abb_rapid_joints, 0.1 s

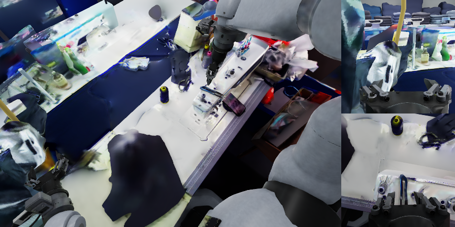R joints -82 -81 -3 97 119 -36 -56, 375 -448 296, 1 0 -100, 19 -98 0, 43. L joints 39 -47 -4 -111 -59 33 -32, 654 204 224, 94 -15 -30, -15 -99 0, 90. Camera 204 14 852, 31 -36 -88, -76 -65 0
T_ROB_R: MoveAbsJ [-81.8,-80.8,-2.9,97.0,118.9,-35.9,-56.2], vmax, fine, tool0;
T_ROB_R: g_MoveTo 42.9;
T_ROB_L: MoveAbsJ [38.9,-46.8,-4.1,-110.9,-59.1,32.9,-32.0], vmax, fine, tool0;
T_ROB_L: g_MoveTo 89.8;

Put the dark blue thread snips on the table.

T_ROB_R: MoveAbsJ [-81.5,-81.0,-3.4,97.7,119.2,-36.3,-56.1], vmax, fine, tool0;
T_ROB_R: g_MoveTo 42.4;
